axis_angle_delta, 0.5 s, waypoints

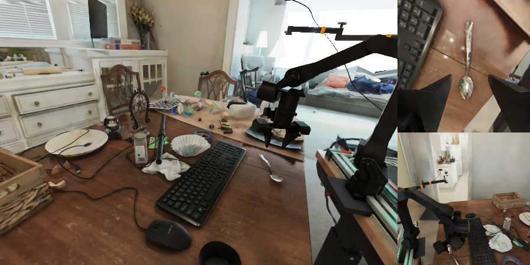R 234 -131 98, 4 -3 -100, -96 -29 -3, 57. Camera 381 535 411, 19 -89 -42, -97 -23 6

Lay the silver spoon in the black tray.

position: -0.3 -0.5 -0.8; rotation: 0.33 0.42 -0.85 2.9; gripper: 5.7
